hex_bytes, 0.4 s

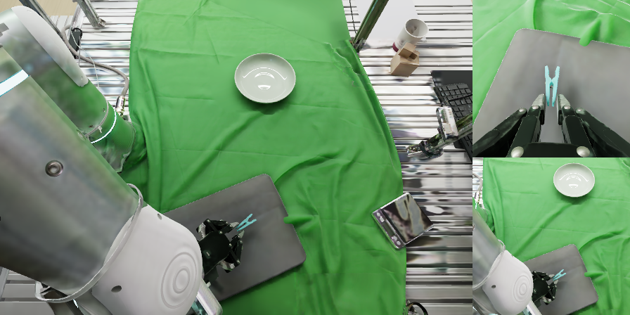R -4 664 73, 47 76 45, 62 9 -78, 12. Camera 726, -1 93 37, 100 1 0

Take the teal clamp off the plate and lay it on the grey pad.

74085876077E7DD727FFF
